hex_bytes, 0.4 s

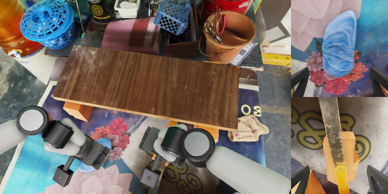R 3 642 100, 0 100 0, -90 0 43, 84. L -229 656 101, -2 100 1, -87 -2 49, 87. Camera 727, -8 91 40, 100 8 0

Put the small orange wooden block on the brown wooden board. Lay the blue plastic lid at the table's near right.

80181491D8027FF7F81338067EF907800800800050
